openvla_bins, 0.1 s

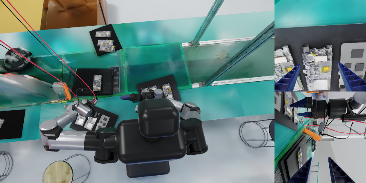R -122 52 1155, -100 9 -1, -1 -30 -95, 35. L -360 189 1235, 3 24 97, 92 37 -12, 80. Camera 1288, -1 -30 -95

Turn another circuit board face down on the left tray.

128 128 128 128 128 128 88 127 128 130 128 128 128 198
